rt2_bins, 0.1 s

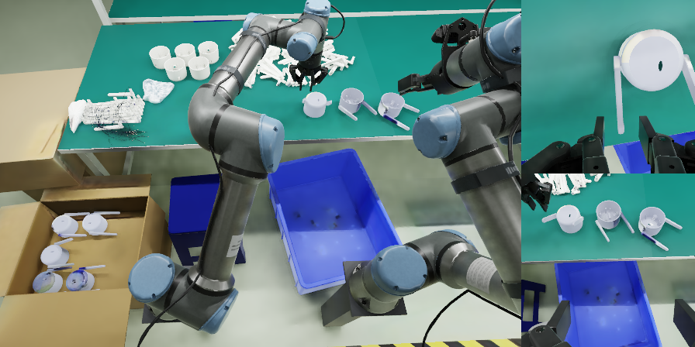R 378 -369 439, 52 0 -85, 0 -100 0, 87. L 687 -150 167, 0 0 -100, -16 -99 0, 32. Camera -192 38 1005, 52 -1 -86, -3 -100 -1

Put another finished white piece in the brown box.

0 128 128 128 128 128 128 0 128 128 123 128 128 128 161
